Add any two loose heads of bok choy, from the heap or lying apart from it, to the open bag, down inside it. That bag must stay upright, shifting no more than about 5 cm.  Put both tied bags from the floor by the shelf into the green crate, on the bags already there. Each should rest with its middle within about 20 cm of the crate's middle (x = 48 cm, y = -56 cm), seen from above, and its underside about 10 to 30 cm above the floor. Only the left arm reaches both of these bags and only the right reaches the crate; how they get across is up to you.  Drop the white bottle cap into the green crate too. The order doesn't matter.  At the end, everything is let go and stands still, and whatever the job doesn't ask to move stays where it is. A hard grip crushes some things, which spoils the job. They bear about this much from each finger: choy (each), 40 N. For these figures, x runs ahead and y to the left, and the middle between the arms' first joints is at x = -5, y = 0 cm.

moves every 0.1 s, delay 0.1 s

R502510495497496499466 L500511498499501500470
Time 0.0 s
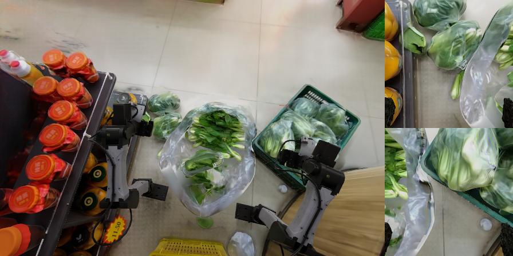C569 R606703292507590542597503478094 L439698327513587548597498477094

R504519489494493499466 L501521497499502500470
R507536479488486497482 L501539494498503500484
R509545473485481495500 L502546492501505501500
R510554466483474492500 L502554492503506501500
R512558462482469488500 L502559495505508501500
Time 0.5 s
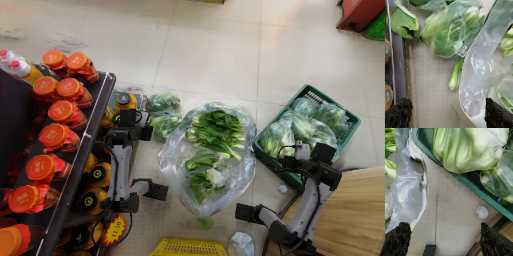C569 R608717285502596528599501489061 L440715323513591539597496476065

R515559461483466484500 L502563498505508501500
R518559462484464481500 L503564500505509500500
R523560465486464480500 L504564502506509500500
R527560467487465478500 L503563503507509500500
R531556475490468479500 L504563504507510500500
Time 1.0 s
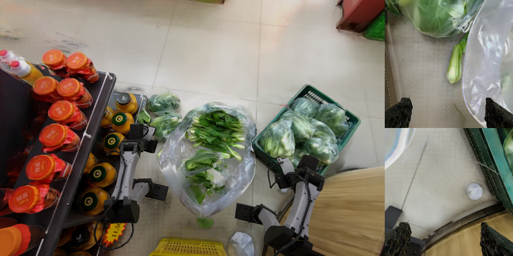C569 R610745268507600504595492529061 L440747315514594531595496470065

R534552481493471480500 L503563505507510500500
R538548491496476482500 L504556507507509500500
R540547496498479483500 L503553508506508500500
R541545501499482486500 L503537511507507500500
R542545504499485488500 L503526513508506499500
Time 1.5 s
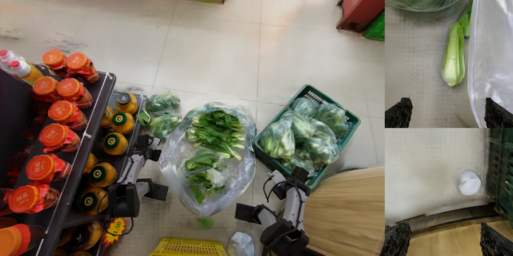C569 R619769258523597497580483557061 L440775310515595526593495462065

R537536506500487489500 L502510514508505499500
R532527508501489490500 L502503511507504499500
R523512508502492492500 L502499508505503499500
R516504506502495494500 L503500503503503499500
R509500502501497496500 L503501500501503498500
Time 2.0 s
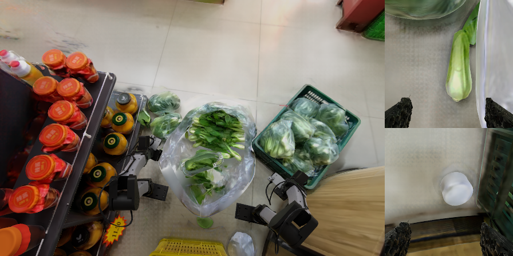C569 R628782259530595500571477566061 L440779314516593532592499460065

R503501498 L503501498500503498500
R500502496 L503501498
R499502495 L502501499
R499501495
R500501496
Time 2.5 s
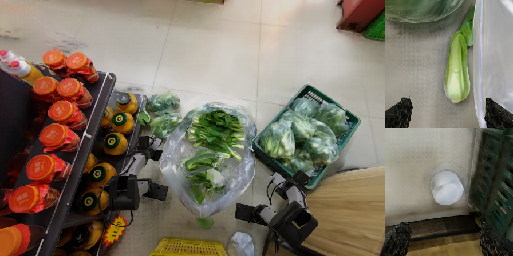C569 R630782260533594502569475568061 L441779314518593532590498457065

R500500497
hold
hold
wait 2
R504511500 L502510499
R509522501 L504521499
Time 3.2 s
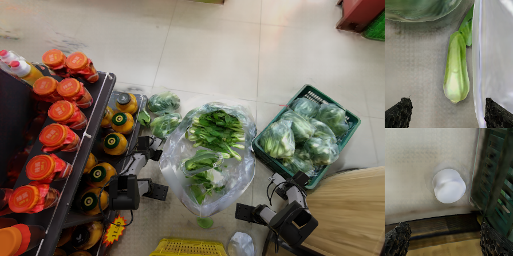C569 R630782259533594501569475568061 L441780314518593532590497457065

R512533502 L507533499
R515535505 L508536504
R516526509503499497500 L508529511505498501500
R516518512505499496500 L505520518507498501500
R514514512505499496500 L502512522508497502500
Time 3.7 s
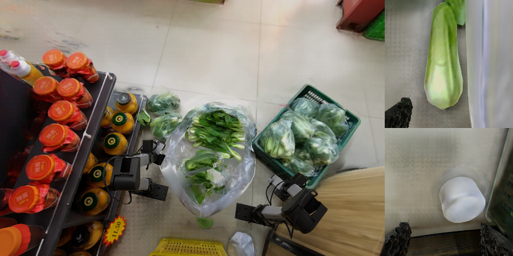C569 R633795257530595496571480568061 L443794309520595525589493456065

R511514509504499498500 L501510521508497502500
R509515507503499499500 L501510517506497502500
R508515507503499499500 L501511515505497502500
R507514508503499499500 L501510513503497502500
R507513508503499499500 L501509512503497503500
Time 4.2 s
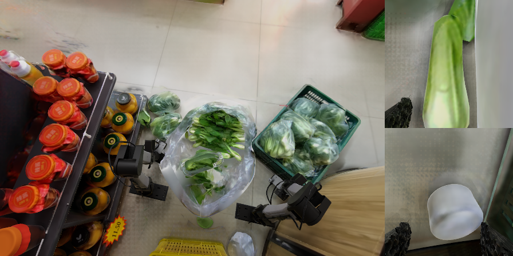C569 R636800258533594498570477567061 L445800313520594529590494456065

R504511506502499501495 L500506513503497503495
R505507507503499500495 L499503514504498502495
R506503508503499500492 L498500513504498502492
R505502508503499500492 L498499512503498502492
R503502508503499500492 L498498511503497503492
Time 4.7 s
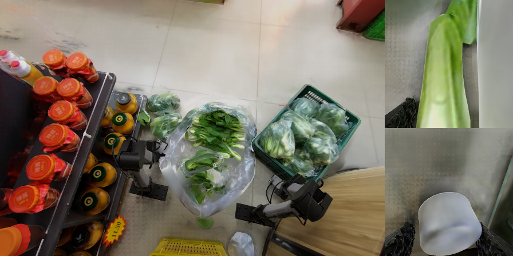C569 R637803257533594497570477568053 L445803314520593530590495456057

R503502508503499500492 L497499509502497503492
R503502508503499500492 L498499509502498503492
R502502507503499501492 L498499508501498502492
R502502506502499501495 L499499506501499501492
R502502506502499500495 L499500503500499501492
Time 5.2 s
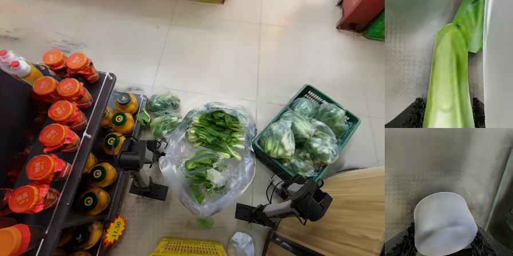C569 R637803258534594498570477568046 L445802316518593532590497457042

R502502506502499501506 L500501500500500500493
R502502506
R502502506
R501502505
R501502505
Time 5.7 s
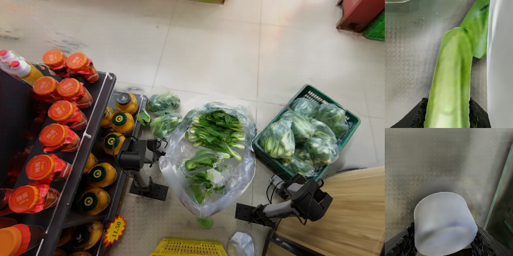C569 R638803258534594498569477568046 L445803316518593532591497458035

R501502505
R501502505
R501502505
R498494505 L500499500500500500495
R495485505 L500499500500500500495
R492477504 L500500500500500500492
R490469504 L500499500500500500492
R483462501 L498491494500500500495
R476458498500501503500 L496483489500500500495
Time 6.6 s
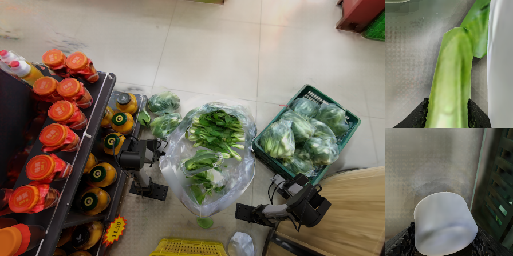C569 R639796259537593501568473568046 L445803316518593532591497458032

R471451496499502505500 L496474484499500500506
R469448494498504506500 L496471479
R467443495498508509500 L498469475495502501500
R464439494499512511500 L501469471492503501500
R463441493499515513500 L505460472490505501500
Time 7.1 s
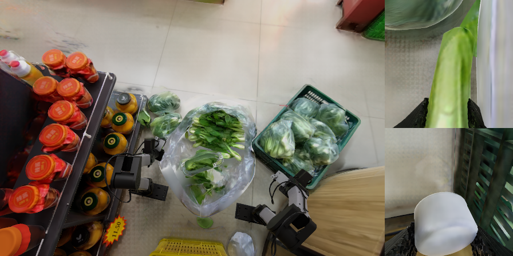C569 R632775263537593505568469566046 L444790316517591538591500458032

R462445490499517514500 L508451477489506502500
R465458489498515514500 L512442482489507502500
R468468488498513512500 L513440481489507502500
R474482489498509510500 L510446475487506503500
R479489491499506507500 L508450474486505503500
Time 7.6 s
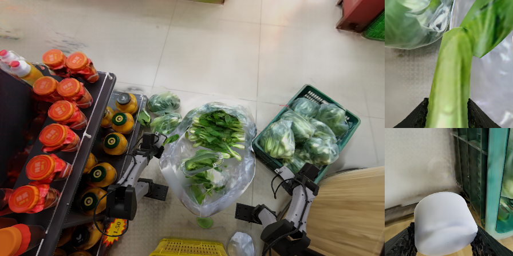C569 R626756263529596501579475556046 L448767316519591536587501451032

R485493494500504505500 L505460475488503503500
R489493498501503504500 L503468478490502502500
R491492500502502503500 L500483480492501502500
R492492501503502502500 L499490483494500501500
R493493501503501501500 L499494487496500501500
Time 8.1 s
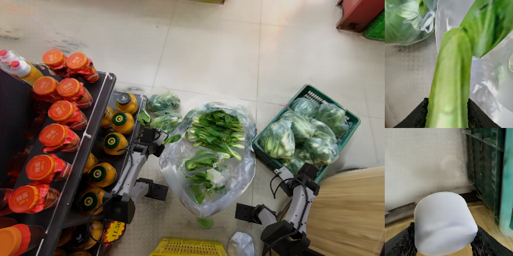C569 R623755262525597498582480553046 L450754313519595525585497447032

R495496501 L500494491
R497498501 L500493495
L501492496
L500493498
L500495498
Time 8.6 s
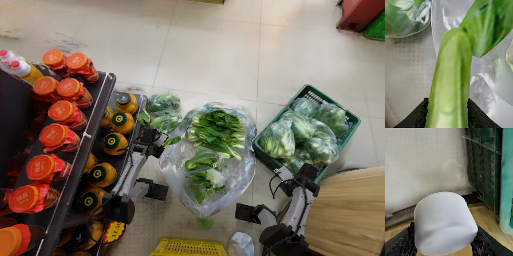C569 R621754262524597500583479552046 L450753311518596523585497447032

L500498499
hold
hold
hold
hold
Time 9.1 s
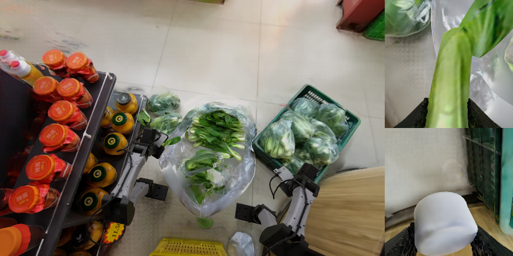C569 R621754262524597500583479552046 L450752310518596523585497447032

R506493509500505502500 L509491497500501500500
R511486518501510503500 L517482494500503500500
R520474534504520506500 L536474486499505501500
R523469542505527509500 L548471478498506501500
R528471553507536511500 L560483469495507503500
R529477557509542513500 L563495466494505504500
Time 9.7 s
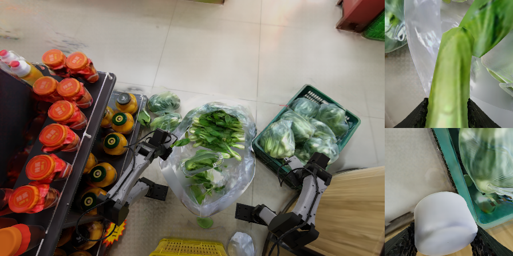C569 R630743275522598502591479535046 L465742306522595523577498436032

R530491560510546514500 L564507467493503506500
R531500561511548515500 L565511470494502507500
R532507563513549513500 L556513478496500505500
R534509565514550511500 L548516484498499504500
R532513560514546509500 L528527494499497502500
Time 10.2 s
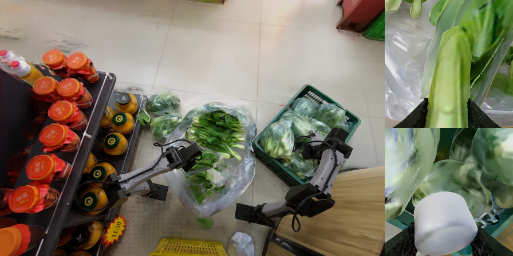C569 R647737304514598511597488481046 L493743291519597512566497425032

R530516557513543507500 L518535501501496501500
R520531540509531505500 L508542506502496500500
R513543526506522504500 L502551505501497501500
R507548513503513503500 L501554504
R507549509502508501500 L503552505
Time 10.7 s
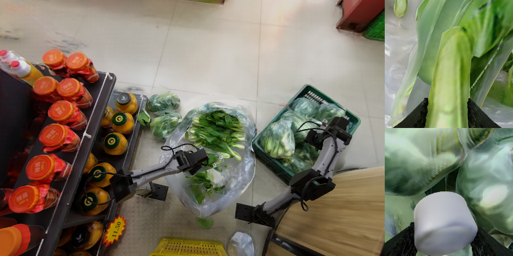C569 R656745319514598516581498441046 L497756289517598511568497426032

R507537509502504500500 L504548505
R508525509502502499500 L503544505
R507516509503502499514 L502532505
R505514507502501499513 L501522505
R504515505501501500508 L499514504
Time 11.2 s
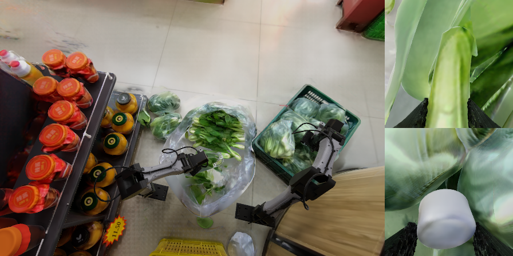C569 R657751321515597518579499438054 L499767289518598512568496426032

R503516503 L496514503
R502514502 L493514501500500503500
R502511501 L492515501500500503500
R501506501 L493513501500500503514
R502503500 L496508501500500502513
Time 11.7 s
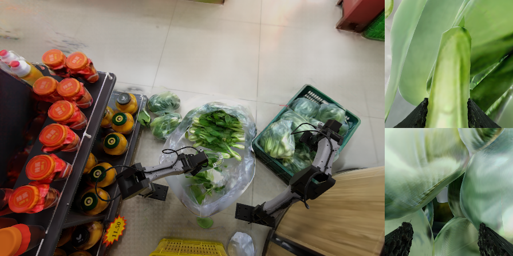C569 R657754322515597518579500438058 L499769290518597512568497426034

R503502499 L499503501501500501508
R502502499
R502502499 L498501499
R502502499 L497501499
R502502499 L497501499
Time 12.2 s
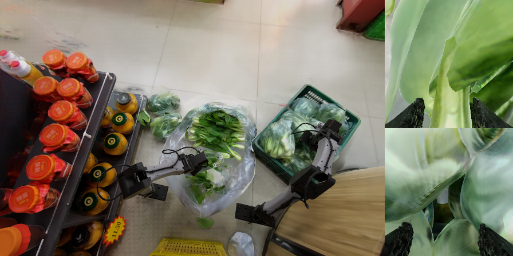C569 R657754322515597519578500438058 L499770290518597514568498427044

R501501499 L498501499
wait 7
R500488499 L499488499
R500475499 L499475499
R493453498499497500500 L500454500
R485432497500493500500 L505433503
R457440490499481500500 L502422508501501496513
R429460481495469502500 L493422510500502497513
R404481473492460503500 L473449527499506501507
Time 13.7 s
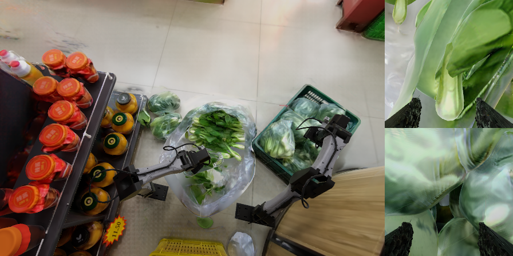C569 R656742324516597521582499443058 L500754292518597514568498427053

R398479476495455503500 L459473543497510502500
R403474479499454501500 L451491555497514502500
R409472481502454501500 L456496558497519500500
R395482481499451505500 L464498560498523498500
R377491481497447509500 L468499563498525497500
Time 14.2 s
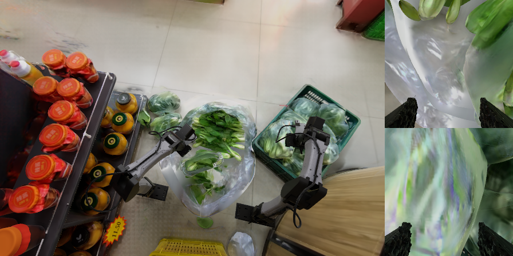C569 R629741317514598516598488484057 L481748314512599512567501426056

R364509477493445514500 L469499565499526496500
R354529469487444520500 L469498566500526495500
R372549465484450517500 L468498566501525495500
R417543473493462508500 L467499565500524495500
R444538484499471504500 L469499560500522496500
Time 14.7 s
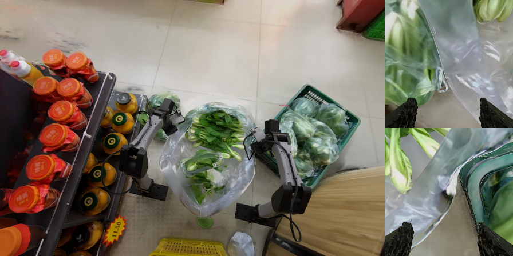C569 R581755310496600506586500550057 L462752346512599507550500414056

R449535494503474503500 L472499555500521496500
R457525501505478503500 L480498539499518496500
R466519503505483503500 L487496528498515495500
R480506505505489503500 L497495511498511495500
R488497505504493503500 L503494501498508495500
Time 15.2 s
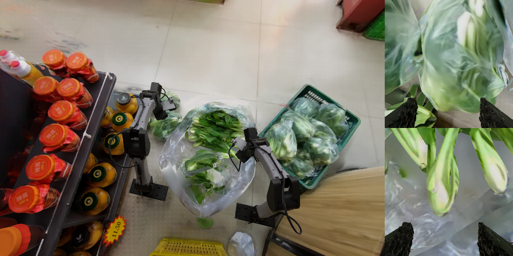C569 R568768307495600504572501569057 L451754365512599506537501407056

R493493503503496503500 L507493495498506495500
R494492500501496503500 L507493497498504495500
R494493498500497502500 L508493498499503495500
R494493497500497502500 L508493500499502495500
R495493497500497502500 L506495500500502495500
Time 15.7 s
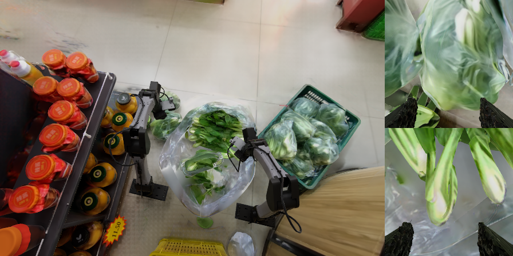C569 R567769309494600507570499571057 L451754365513599503533499406056

R496493498501498502500 L504497500500501497500
R497493499 L502500499
R499493499
R499493499
R500494499
